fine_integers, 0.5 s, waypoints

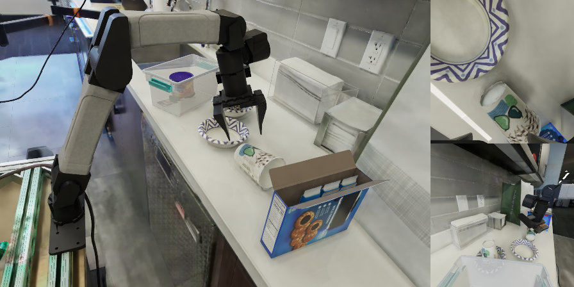R 421 -25 108, 26 -18 -95, 88 -35 31, 74. Camera 111 -522 463, 35 75 -56, 92 -37 9
42068,-2521,10820,23570,15834,1703,7400

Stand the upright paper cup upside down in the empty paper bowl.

43808,-1323,8841,17951,22107,-1691,7384
